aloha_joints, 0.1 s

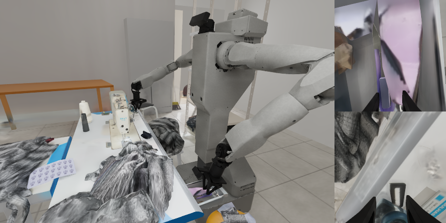R joints -17 -76 40 99 23 14 71, 461 -485 41, -1 0 -100, 83 56 -1, 35. L joints 18 89 -74 -113 89 16 -21, 314 457 -64, 33 -4 -94, -12 -99 0, 27. Camera 684 955 537, -32 -88 -34, -94 34 0
[0.307, 1.545, -1.283, -1.966, 1.557, 0.280, -0.362, 0.29, -0.299, -1.322, 0.690, 1.723, 0.397, 0.247, 1.235, 0.39]

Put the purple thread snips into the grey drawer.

[0.319, 1.551, -1.273, -1.984, 1.600, 0.266, -0.481, 0.29, -0.299, -1.322, 0.690, 1.723, 0.397, 0.247, 1.235, 0.41]
